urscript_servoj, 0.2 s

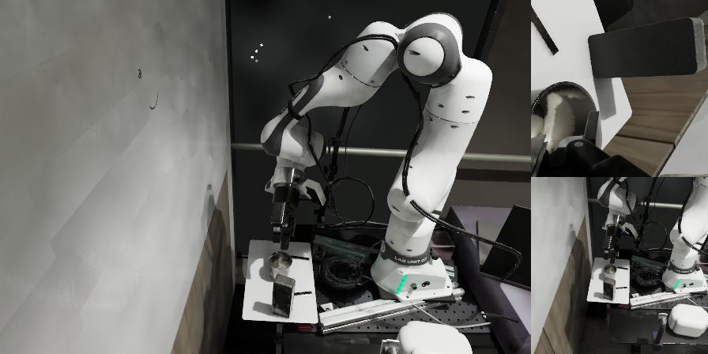R joints -37 -4 11 -156 57 112 -50, 345 31 189, 11 82 -56, 27 52 81, 86. Camera 362 741 893, 3 -83 -56, -100 -3 0
servoj([-0.6498, -0.0692, 0.1874, -2.7220, 0.9984, 1.9570, -0.8764])
rq_move(8)

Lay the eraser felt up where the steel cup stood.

servoj([-0.6561, -0.1743, 0.2114, -2.8256, 1.0816, 1.9598, -0.3801])
rq_move(7)
